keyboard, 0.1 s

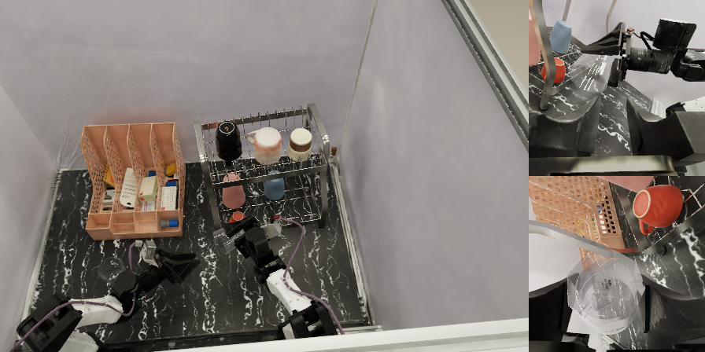R -100 1241 645, -39 40 83, 44 87 -21, 73. L -215 1197 532, 78 -21 59, 44 -49 -75, 33. Camera 1419, 0 82 57, 100 0 0

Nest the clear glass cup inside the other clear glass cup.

R> a6 r1 s5 k1 j2 x41 L> d2 w1
